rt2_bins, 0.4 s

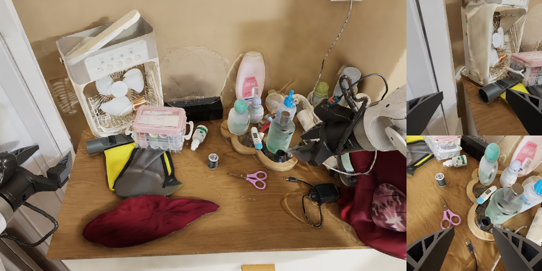R 448 -241 130, 44 45 -78, 77 -64 6, 49. L 461 313 100, 93 -24 -28, -25 -97 -1, 90. Camera 31 -14 661, 65 -2 -76, -2 -100 1

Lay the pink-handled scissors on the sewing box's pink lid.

0 123 151 92 111 148 178 182 128 128 128 128 128 128 0
